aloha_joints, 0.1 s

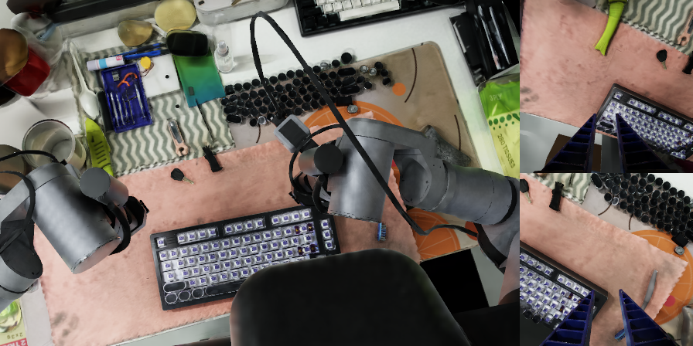R joints -38 -36 41 -128 -43 105 -54, 292 -97 115, 21 14 -97, 56 -83 0, 34. L joints -26 59 -24 -134 65 106 1, 245 226 140, 2 0 -100, 47 -88 1, 27. Camera 147 22 1113, 16 -3 -99, -18 -98 0
[-0.459, 1.024, -0.415, -2.340, 1.130, 1.850, 0.018, 0.26, -0.665, -0.634, 0.716, -2.235, -0.748, 1.829, -0.946, 0.32]

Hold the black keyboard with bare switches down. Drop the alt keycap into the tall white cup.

[-0.452, 1.003, -0.507, -2.380, 1.091, 1.828, -0.151, 0.25, -0.679, -0.652, 0.819, -2.251, -0.744, 1.772, -0.949, 0.32]
